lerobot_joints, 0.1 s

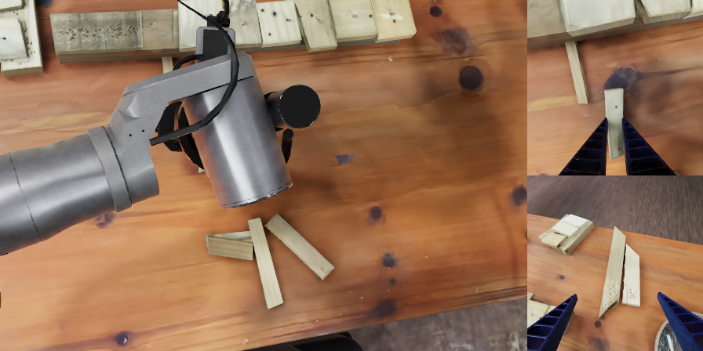R joints -22 -39 -9 -104 -46 68 -97, 533 -321 189, 76 21 -61, 27 -96 1, 103. L joints -59 39 -67 -105 47 81 21, 355 70 30, 25 -4 -97, -17 -99 0, 20. Camera 186 162 844, 12 -18 -98, -15 -97 16
{"right_j1.pos": -22.2, "right_j2.pos": -38.9, "right_j3.pos": -9.4, "right_j4.pos": -103.8, "right_j5.pos": -46.2, "right_j6.pos": 68.2, "right_j7.pos": -96.9, "right_grip.pos": 100, "left_j1.pos": -58.6, "left_j2.pos": 39.2, "left_j3.pos": -67.0, "left_j4.pos": -104.6, "left_j5.pos": 46.8, "left_j6.pos": 81.4, "left_j7.pos": 21.1, "left_grip.pos": 19}

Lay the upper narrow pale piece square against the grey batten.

{"right_j1.pos": -22.2, "right_j2.pos": -38.9, "right_j3.pos": -9.4, "right_j4.pos": -103.8, "right_j5.pos": -46.2, "right_j6.pos": 68.2, "right_j7.pos": -96.9, "right_grip.pos": 100, "left_j1.pos": -58.4, "left_j2.pos": 38.1, "left_j3.pos": -66.7, "left_j4.pos": -103.5, "left_j5.pos": 45.6, "left_j6.pos": 82.2, "left_j7.pos": 17.7, "left_grip.pos": 0}
